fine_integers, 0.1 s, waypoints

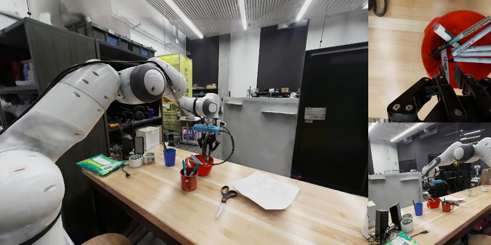R 698 -83 103, -15 0 -99, -6 100 0, 22. Camera -35 -407 447, 82 54 -19, 55 -84 -1
69835,-8266,10270,847,-29871,-5,2248

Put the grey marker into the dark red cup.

69220,-8274,8661,1351,-29938,-18,2165
